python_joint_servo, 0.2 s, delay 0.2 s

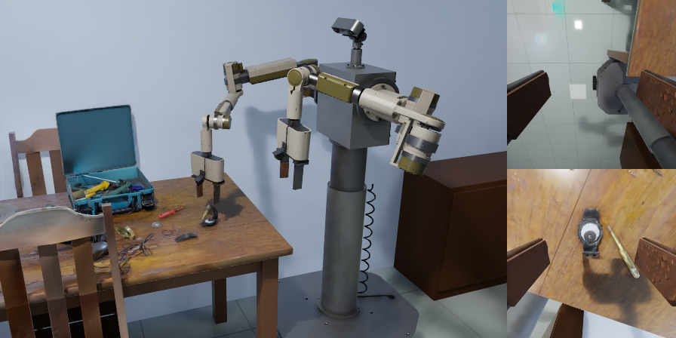R joints -9 86 -65 -99 -86 -148, 550 -95 117, 0 -1 -100, 48 -88 1, 84. L joints -21 34 -111 -107 100 -57, 419 368 342, 2 -2 -100, 1 -100 2, 84. Camera 991 1613 872, -32 -88 -34, -94 34 0
right.servo_j([-0.165, 1.503, -1.131, -1.720, -1.494, -2.576])
right.gripper.move(0.084)
left.servo_j([-0.358, 0.596, -1.939, -1.862, 1.747, -1.002])
left.gripper.move(0.084)

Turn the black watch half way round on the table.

right.servo_j([-0.272, 1.539, -1.049, -1.812, -1.429, -2.597])
